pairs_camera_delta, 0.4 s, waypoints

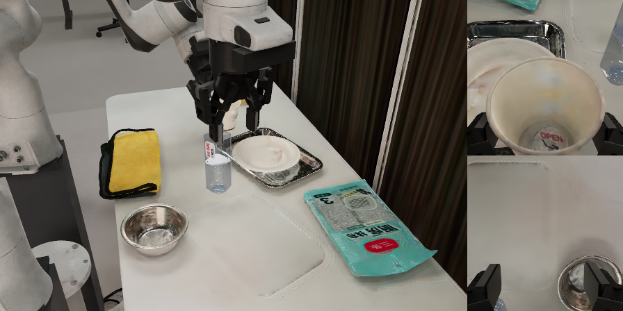R 2 -43 704, 0 84 54, -80 32 -50, 60. L -24 -128 1143, 44 89 -14, -81 32 -49, 64. Camera 645, 0 -84 -54

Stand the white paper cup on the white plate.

R: position x=+0 y=+0 z=+0 grip=+1 | L: position x=+100 y=+39 z=-24 rotation rx=-0.2 ry=-0.7 rz=-0.2
